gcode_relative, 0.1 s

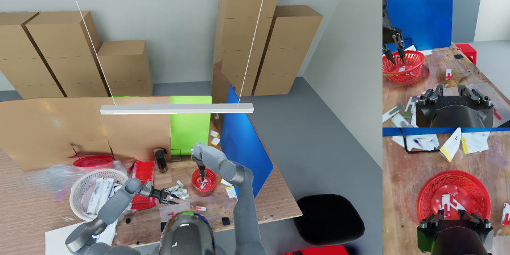R 585 -66 67, -8 -8 -99, -99 -10 9, 31. L 410 93 90, -8 -88 -47, -100 9 0, 33. Camera -73 -11 1296, 68 3 -73, 4 -100 0

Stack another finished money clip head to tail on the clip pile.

T1 G91 G1 X1.9 Y0.3 Z-3.6 A0.0 B0.0 C0.0 S31.0
T2 G91 G1 X0.0 Y0.0 Z0.0 A0.0 B0.0 C0.0 S33.8
